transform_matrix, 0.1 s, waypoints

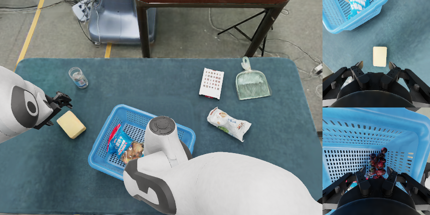R 331 16 36, -24 9 -97, -92 30 25, 68. L 509 376 137, 9 -9 -99, -71 69 -13, 85. Camera 236 -21 862, 40 2 -92, 4 -100 -1
right matrix: -0.315 -0.919 -0.237 0.331 -0.949 0.301 0.091 0.016 -0.012 0.254 -0.967 0.036; gripper: 0.068
left matrix: -0.696 -0.712 0.092 0.509 -0.718 0.690 -0.095 0.376 0.004 -0.132 -0.991 0.137; gripper: 0.085

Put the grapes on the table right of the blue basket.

right matrix: -0.306 -0.923 -0.233 0.332 -0.952 0.296 0.079 0.013 -0.004 0.246 -0.969 0.031
left matrix: -0.681 -0.728 0.078 0.501 -0.733 0.677 -0.072 0.375 0.000 -0.106 -0.994 0.137
